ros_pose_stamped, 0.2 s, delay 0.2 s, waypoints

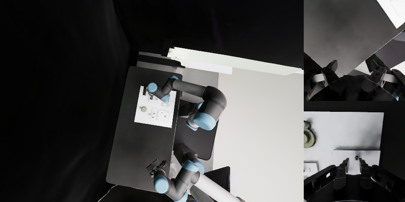R 469 -327 68, -1 0 -100, 2 -100 0, 26. L 326 253 293, -1 2 -100, -67 -74 -1, 85. Camera 434 -82 1293, 2 -14 -99, -99 -16 0
right_pose: {position: {x: 0.4693, y: -0.3272, z: 0.0680}, orientation: {x: -1.000, y: -0.010, z: 0.003, w: 0.000}}
right_gripper: {position: 0.0265}
left_pose: {position: {x: 0.3261, y: 0.2534, z: 0.2926}, orientation: {x: -0.934, y: 0.358, z: 0.009, w: 0.008}}
left_gripper: {position: 0.0849}

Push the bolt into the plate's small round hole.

right_pose: {position: {x: 0.4709, y: -0.3356, z: 0.0671}, orientation: {x: -1.000, y: -0.007, z: 0.000, w: -0.001}}
right_gripper: {position: 0.0269}
